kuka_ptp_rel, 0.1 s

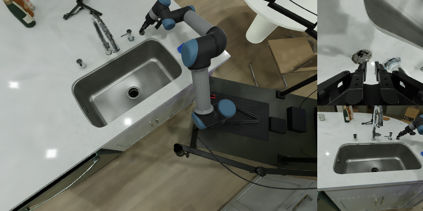R joints -178 -49 69 -124 -57 144, 301 -781 848, 56 -18 -81, 64 71 28, 17. Camera 487 121 1781, -10 -29 -95, -94 34 0

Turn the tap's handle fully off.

PTP_REL {A1 0.77, A2 -2.43, A3 4.78, A4 -2.68, A5 1.86, A6 -4.69}
GRIP(26.1)
